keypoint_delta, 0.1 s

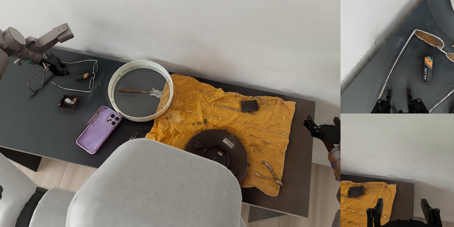R 427 844 310, 7 57 82, 100 0 -9, 70. L -378 1005 562, 33 93 19, 49 0 -87, 26. Camera 1023, 0 93 36, 100 0 0

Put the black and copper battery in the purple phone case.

R500500500 L500499499498501504502501497
